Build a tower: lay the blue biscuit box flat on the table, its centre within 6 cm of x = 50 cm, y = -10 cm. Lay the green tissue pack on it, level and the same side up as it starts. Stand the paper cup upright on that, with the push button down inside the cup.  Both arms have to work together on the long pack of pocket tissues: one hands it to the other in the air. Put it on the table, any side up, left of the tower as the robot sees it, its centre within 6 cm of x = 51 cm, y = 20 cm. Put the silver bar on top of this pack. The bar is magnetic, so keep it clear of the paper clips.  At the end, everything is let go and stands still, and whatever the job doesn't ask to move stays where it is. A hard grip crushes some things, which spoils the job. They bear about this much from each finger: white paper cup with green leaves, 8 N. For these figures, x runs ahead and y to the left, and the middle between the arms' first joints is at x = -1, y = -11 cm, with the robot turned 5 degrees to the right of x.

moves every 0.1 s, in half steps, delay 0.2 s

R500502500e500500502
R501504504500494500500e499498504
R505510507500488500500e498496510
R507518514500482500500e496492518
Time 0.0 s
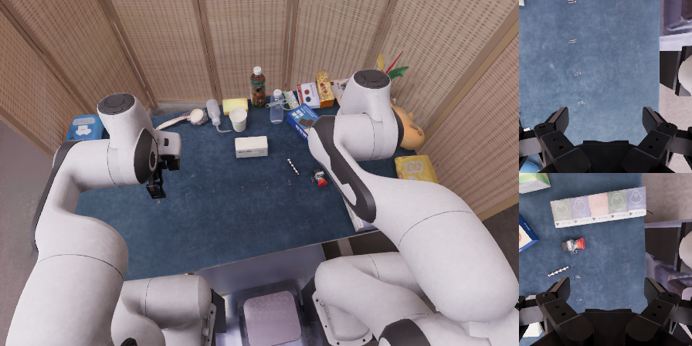C563 R555700358500600497510497400085e566614242 L429700343498600498512498401085e443615227

R512528519500474502500e494488525
R517538524500468502500e494484536
R522546528500462502500e493482541
R526554530500456502500e493480548
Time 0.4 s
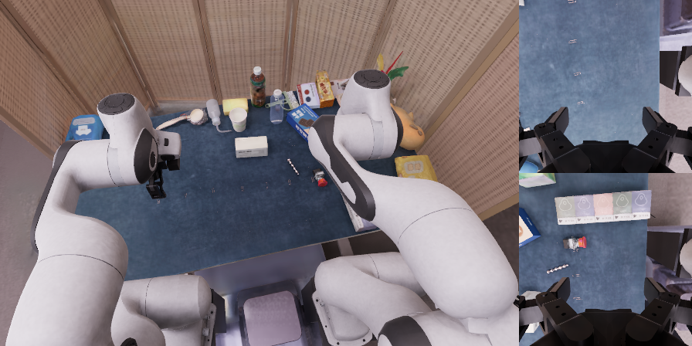C563 R556702360500600498520498402085e566614244 L429700343498600498512498401085e443615227

R528560531500450502500e492480552
R532564532500446502500e494480556
R534568530502444502500e495480560
R537572529502440502500e496482563
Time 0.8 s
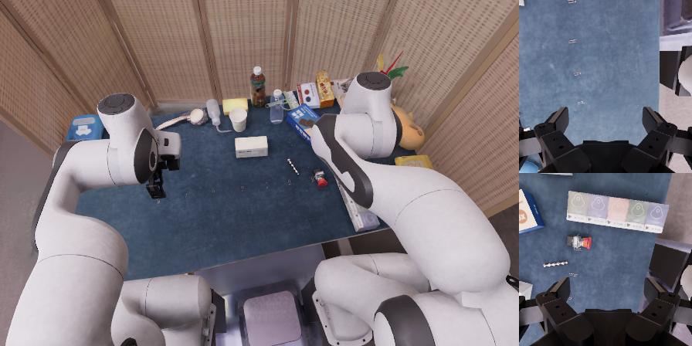C563 R559708364499600498542498409085e565611250 L429700343498600498512498401085e443615227

R539576527502438502500e495482567
R539578525500434500500e497484569
R542580524500434500500e498486571
R542580522500432500500e500488574
